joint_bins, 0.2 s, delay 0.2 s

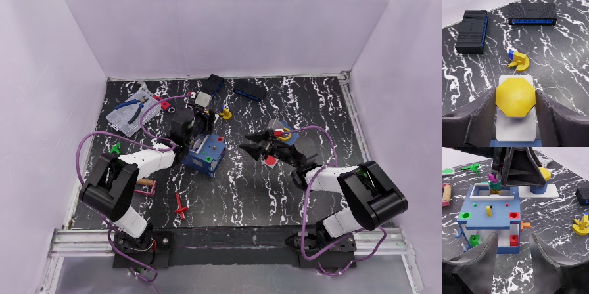R joints 26 85 23 67 -36 3, 295 -46 181, 47 88 6, 88 -47 0, 36. L joints -29 91 47 31 -3 1, 414 83 167, 87 -43 -24, -45 -89 -2, 40. Camera -178 29 962, 50 1 -87, -1 -100 -1

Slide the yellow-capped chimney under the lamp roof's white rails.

128 128 128 128 128 128 108 128 128 128 128 128 128 0
